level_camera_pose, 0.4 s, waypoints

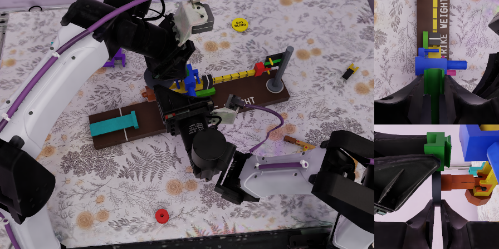R -57 614 362, -31 -3 95, -1 100 3, 10. L -17 600 410, 69 70 19, 28 -2 -96, 24. Camera 813, -1 91 42, 100 1 0
R486654340469497595499600503010 L496650352569570519528498404024

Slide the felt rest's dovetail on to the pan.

R486655341469499595500600501000 L495649352568570519529497404000
